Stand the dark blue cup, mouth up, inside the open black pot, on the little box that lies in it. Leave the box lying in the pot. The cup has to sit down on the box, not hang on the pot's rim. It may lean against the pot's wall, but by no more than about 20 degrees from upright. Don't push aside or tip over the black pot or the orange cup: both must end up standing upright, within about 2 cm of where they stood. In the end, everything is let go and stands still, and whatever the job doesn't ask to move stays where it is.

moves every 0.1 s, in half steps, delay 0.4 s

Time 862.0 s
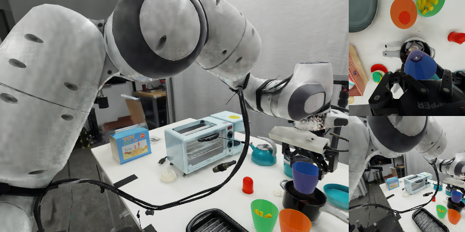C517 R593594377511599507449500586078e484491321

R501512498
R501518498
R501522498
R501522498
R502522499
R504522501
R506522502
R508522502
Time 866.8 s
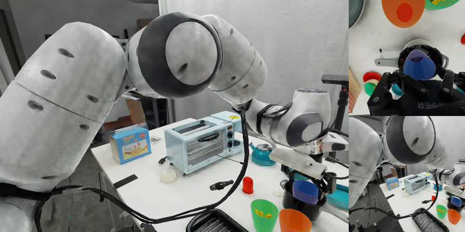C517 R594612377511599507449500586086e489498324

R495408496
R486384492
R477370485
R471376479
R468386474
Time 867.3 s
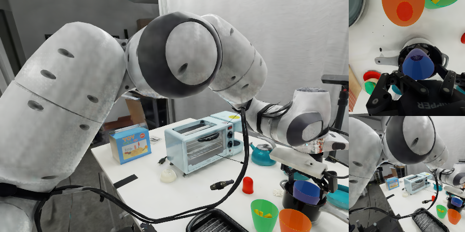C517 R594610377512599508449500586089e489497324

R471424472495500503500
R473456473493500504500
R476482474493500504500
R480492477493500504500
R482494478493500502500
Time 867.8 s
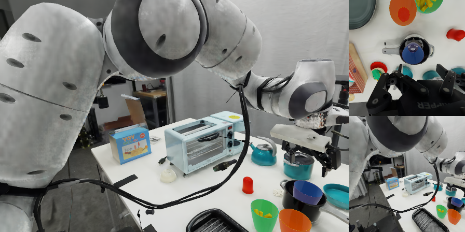C517 R594591378512599510449498586089e484490321

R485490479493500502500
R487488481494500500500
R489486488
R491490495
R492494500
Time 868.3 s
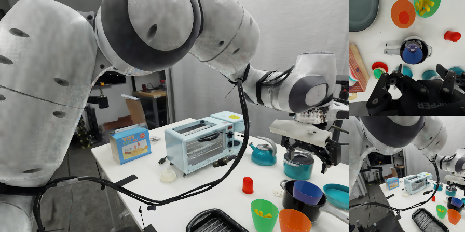C517 R592589376511599509449498586089e482488320

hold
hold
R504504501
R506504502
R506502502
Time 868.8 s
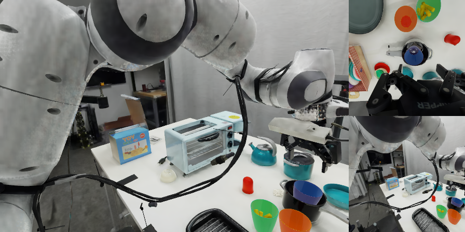C517 R590586374511599507448500585089e481486319

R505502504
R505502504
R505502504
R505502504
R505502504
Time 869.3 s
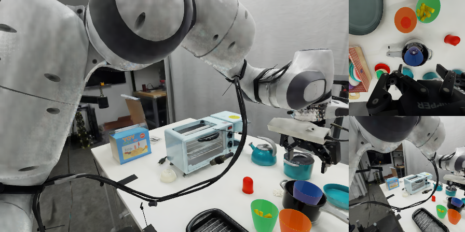C517 R590587374511599507449500586089e480486319

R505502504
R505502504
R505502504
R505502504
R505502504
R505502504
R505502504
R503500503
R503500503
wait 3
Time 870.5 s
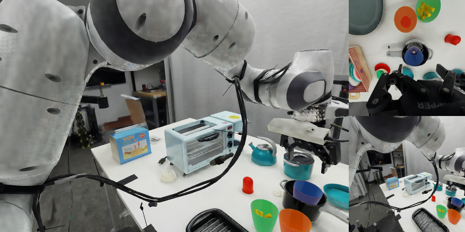C517 R590587374511599507449500586089e481486319

hold
hold
hold
hold
hold
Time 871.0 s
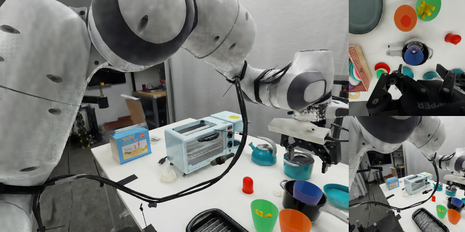C517 R591587375512599507449500586089e481486319

done
